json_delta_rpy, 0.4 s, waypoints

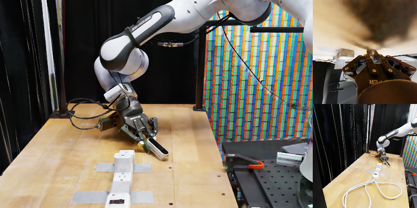R 437 -199 15, -49 60 -63, -77 -64 0, 24. Camera 390 681 468, 3 -94 -34, -100 -3 0

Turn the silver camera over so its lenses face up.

{"arm": {"position": {"x": 2.1, "y": -1.0, "z": 0.9}, "rotation": {"roll": -0.3, "pitch": -0.4, "yaw": 0.3}, "grip": 0.00}}
